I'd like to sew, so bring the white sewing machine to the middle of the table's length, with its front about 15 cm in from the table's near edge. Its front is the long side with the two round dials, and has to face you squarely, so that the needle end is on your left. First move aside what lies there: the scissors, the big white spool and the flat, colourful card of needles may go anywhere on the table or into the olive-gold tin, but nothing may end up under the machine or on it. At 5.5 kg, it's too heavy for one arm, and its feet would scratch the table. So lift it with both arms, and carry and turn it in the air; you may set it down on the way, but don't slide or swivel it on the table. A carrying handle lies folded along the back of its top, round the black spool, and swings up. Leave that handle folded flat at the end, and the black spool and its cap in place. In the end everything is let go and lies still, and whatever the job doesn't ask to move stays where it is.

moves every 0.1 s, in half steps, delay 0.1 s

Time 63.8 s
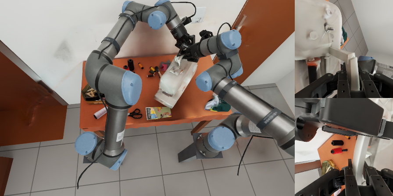C564 R550671401452577542574561473020 L570671407560567457557426465019

R502496502 L502492498
R502496502 L502492498
R500496502 L502492498
R500496502 L502492498
R500496502 L502492498
R500496502 L502492498
R498496502502502500490 L500492496
R496496502502504500490 L499492494502504498490
R486496499502510500490 L489492487500510498490
R476494496502516500490 L480492480500516498490
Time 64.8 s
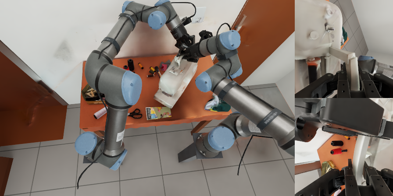C564 R549671401453577543574561471020 L570671407560567456557426464018

R470496495502520500490 L476494476500520500490
R472496495502520500490 L476494476500520500490
R472496495502520500490 L476494476500520500490
R473496493502520500490 L474494475500520498490
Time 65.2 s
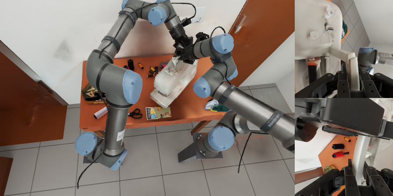C564 R545671400458577548571561464020 L566671403555567450553426458018

R472496495500520500490 L472496475500520500490
R476496496500520500490 L472496477500520500490
R476496498500520500490 L472496477500518500490
R474496497502520500490 L472494479500518498490
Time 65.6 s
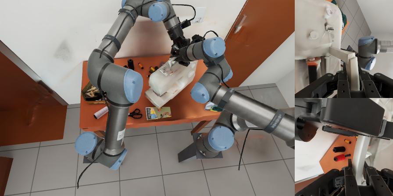C564 R540671398464577552566561456020 L561671399548567444548426452018

R474496499502520500490 L472494479500518500490
R472494499502522500490 L472494479500520500490
R482496500502514500490 L481496486500514500490
R482496500502514500490 L481496484500514500490
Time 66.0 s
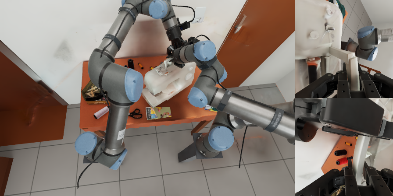C564 R535670397470577556560561448020 L556671396541567439542426447018

R480496500502514500490 L479496486500514500490
R472498499502520500490 L470496479500518500490
R474496499502520500490 L472496479500518500490
R484496500500514500490 L479496486500512498490
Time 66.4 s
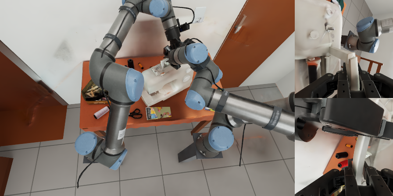C564 R530671397477577560554561442020 L552671393534567434536426443018

R486494501500514500490 L477494486500514500490
R484498500500514500490 L473496485500514500490
R476496502502518500490 L464494482500518500490
R476498502502520500490 L466496481498518500490
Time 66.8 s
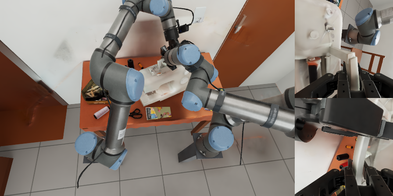C564 R527671396482577561549561437020 L547671391528567432530426440018

R482494502502516500490 L473494485500514500490
R482496502502516500490 L475496486500514502490
R483500504502514498490 L475500488500514500490
R478500504502516498490 L471498485500516500490
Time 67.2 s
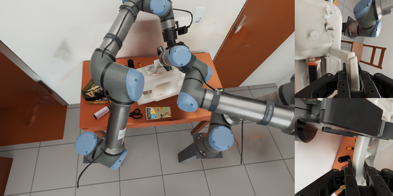C564 R523671396488577562542561433020 L543672388522567429525426437019

R482500504502514498490 L475498486500514500490
R482500502502512500490 L477498486500512500490
R486500503502510500490 L481498486498510500490
R488500503502510500490 L481498488498510500490
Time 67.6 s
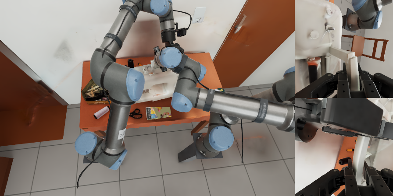C564 R519672396493577563537561430020 L539672387516568428520426435018

R490498503502510500490 L481496490500508500490
R492500503502508500490 L481498492500508500490
R494500501502508500490 L483498492500508500490
R494498503502506500490 L485496492500508500490
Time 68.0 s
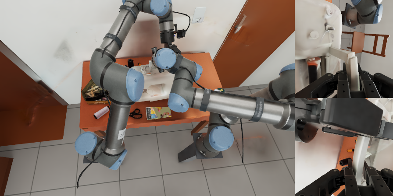C564 R517672395496577564533561428020 L536673385512567427516426435018

R494500503502508498490 L485496492500506500490
R493500505502506498490 L487498493500504500490
R493498505502506498490 L489496493500504500490
R495496506 L491494493
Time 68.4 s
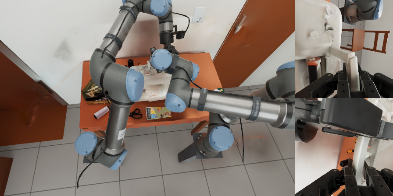C564 R515673395499577564530561427020 L534674385509567426513426434019

R496496504502504500490 L491494493500504500490
R498498504 L491496493
R500496504502504500490 L488494495500504500490
R500498504 L490494495500504500490
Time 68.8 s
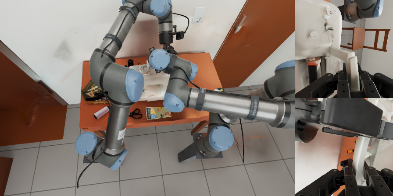C564 R514673395500577564528561426020 L533674384508567426512426434019

R498496504502504498490 L490494495
R498498504 L490496495500504502490
R498498504502504498490 L493496493
R498498504 L493496493500504500490
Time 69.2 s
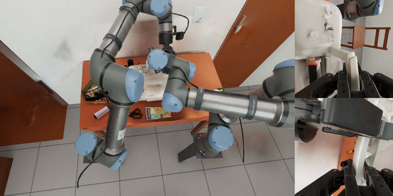C564 R513673396502577564527561426020 L531674384506567426511426433019

R498498504502504500490 L493496493
R498496504 L493494493
R498496504502504500490 L493494493500502500490
R498496504 L492494495
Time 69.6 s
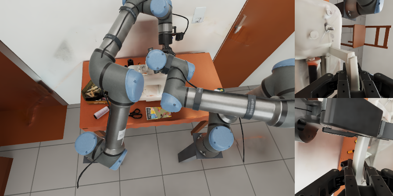C564 R513674395502577564526561425020 L531675384505567426510426433019

R500496504 L490494497500504500490
R502496502 L492492495
R502496502 L494492495
R504498504 L496494496
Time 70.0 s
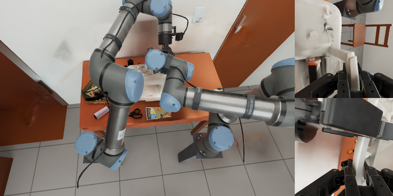C564 R512674395503577564525561425020 L530674384504568426508426433019

R504498504 L498494496
R504498504 L498494496
R504498504 L498494496
R504498504 L498494496
R504498504 L498494496
R504498504 L498494496
R504498504 L498494496
R504498504 L498494496
R504498504 L498494496
R504502504 L498500496
R504504504 L498502496
R504508504500502498490 L498506496
R504504504 L498504496
R504504502 L498504496
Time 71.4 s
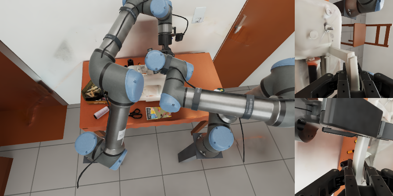C564 R512675395503577564526561425020 L530676384504567426508426433019

R502500504 L498500496
R502502504 L498500496
R502502504 L498500496
R504502504 L498500498
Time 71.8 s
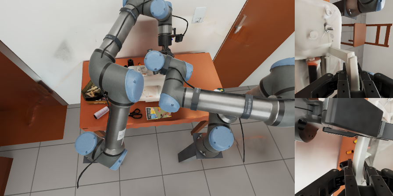C564 R512676395504577563525560425020 L530677384504567426509426433019

R504502504 L498500498
R502500504 L498498498
R502500502 L498498496
R502500504 L498498496
